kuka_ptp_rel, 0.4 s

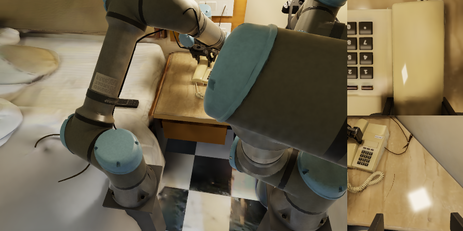R joints 68 -114 135 -134 -73 -22, 440 -197 505, 49 12 -87, 8 -99 -9, 76. L joints 66 -43 84 -139 -88 169, 739 84 234, 13 -1 -99, 22 97 2, 53. Camera -328 2 1023, 65 17 -74, 17 -98 -8

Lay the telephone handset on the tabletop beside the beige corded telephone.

R: GRIP(75.8)
L: PTP_REL {A1 0.06, A2 -1.96, A3 -0.34, A4 2.30, A5 -0.01, A6 0.05}
L: GRIP(13.3)
